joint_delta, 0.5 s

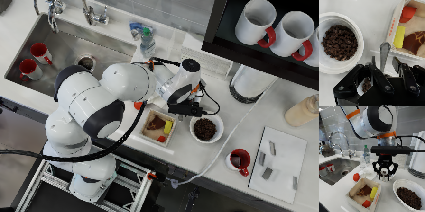R joints 5 12 -34 -139 -5 138 -41, 367 -247 82, -26 -6 -96, -25 97 0, 41. Camera -8 -307 1401, 27 12 -96, 41 -91 0

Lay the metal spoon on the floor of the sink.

R500507500496507514494501
